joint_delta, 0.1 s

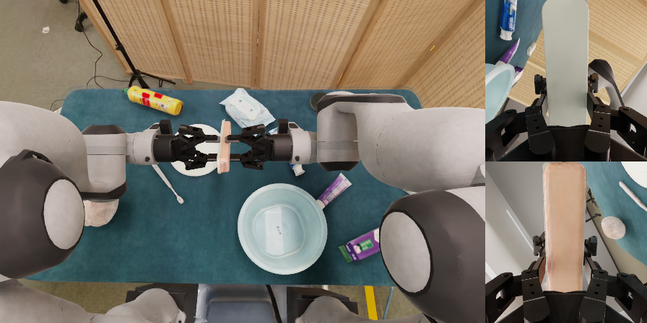R joints -3 17 8 -137 90 93 -80, 435 39 231, -5 100 0, -50 -2 -87, 48. L joints -2 16 15 -140 -82 82 -9, 434 84 230, 4 -100 0, 50 2 87, 48. Camera 148 -10 871, 37 3 -93, 4 -100 -1

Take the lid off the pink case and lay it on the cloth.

R489504487501482488500490 L517536505533531455505490
